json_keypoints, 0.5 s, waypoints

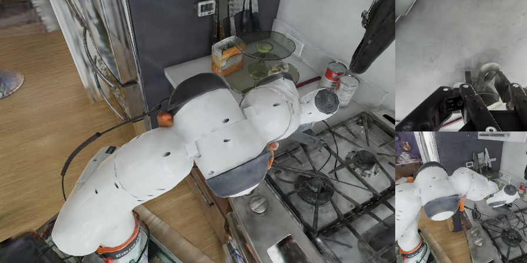R 706 -188 21, 50 32 -80, -33 93 17, 32. Camera -89 -359 779, 52 41 -75, 62 -78 0
{"arm": {"points": [646.2, -227.3, 118.1, 714.3, -212.5, 17.0, 697.3, -164.3, 25.9]}}

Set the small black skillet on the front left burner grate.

{"arm": {"points": [645.6, -228.6, 118.0, 708.6, -199.1, 19.7, 702.0, -180.5, 23.2]}}
